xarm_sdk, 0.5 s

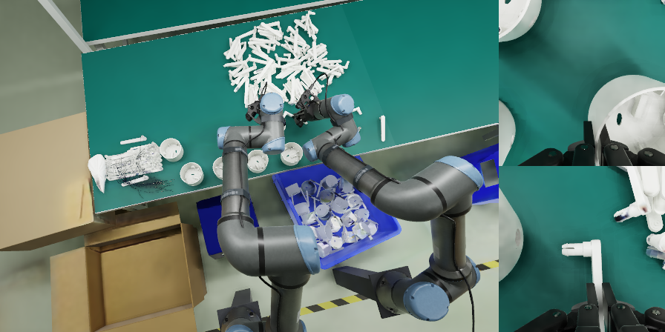R 794 -107 31, 34 36 -87, 73 -68 0, 7. L 721 32 74, 5 -5 -100, 70 -72 7, 5. Camera 287 215 1231, 26 -6 -96, -21 -98 0
right.set_servo_cartesian([794.2, -107.1, 30.8, 179.7, -29.8, 47.2])
right.set_gripper_position(68)
left.set_servo_cartesian([721.5, 32.4, 73.8, 176.1, 0.1, 44.2])
left.set_gripper_position(50)

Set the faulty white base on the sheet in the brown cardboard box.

right.set_servo_cartesian([794.4, -107.0, 31.0, 179.7, -29.8, 47.3])
right.set_gripper_position(0)
left.set_servo_cartesian([652.0, 153.6, 131.9, 176.2, 0.1, 36.0])
left.set_gripper_position(1)
